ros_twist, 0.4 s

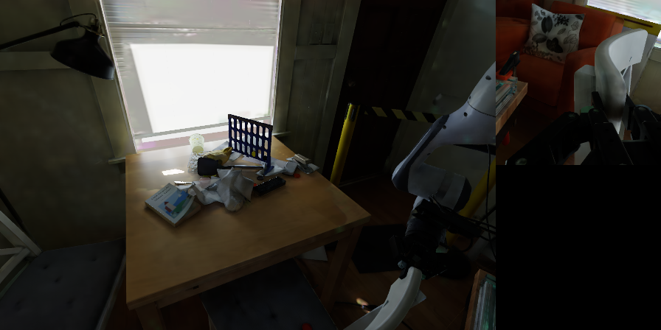R 255 47 137, -8 98 -15, 97 11 21, 22. Camera 297 581 662, 59 -62 -52, -72 -69 2

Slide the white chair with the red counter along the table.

twist: {linear: {x: -0.019, y: -0.063, z: 0.008}, angular: {x: 0.00, y: 0.00, z: 0.16}}
gripper: {position: 0.000}
